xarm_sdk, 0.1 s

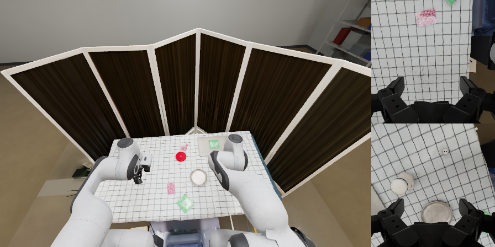R 401 -265 249, 1 -1 -100, -94 33 -1, 85. L 331 251 308, -1 2 -100, -100 -1 1, 85. Camera -40 -45 1158, 68 3 -73, 2 -100 -3
right.set_servo_cartesian([400.7, -265.0, 248.6, -179.3, -0.2, -109.5])
right.set_gripper_position(849)
left.set_servo_cartesian([330.5, 250.5, 308.3, 179.4, 1.1, -89.6])
left.set_gripper_position(849)

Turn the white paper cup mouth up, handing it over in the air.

right.set_servo_cartesian([425.1, -268.8, 223.9, -179.4, -0.3, -115.9])
